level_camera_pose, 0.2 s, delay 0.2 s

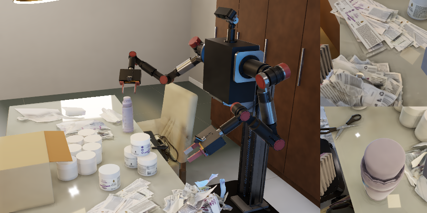R -201 675 2137, -5 65 -75, -100 -1 5, 70. L 124 713 1338, -81 57 -16, -15 6 99, 69. Camera 941, 0 34 94, 100 0 0
R450669784495565425400499505070 L531678585419557484485506599069

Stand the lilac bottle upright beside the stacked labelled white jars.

R449669789494565424400499506070 L533677583420558483481503598070
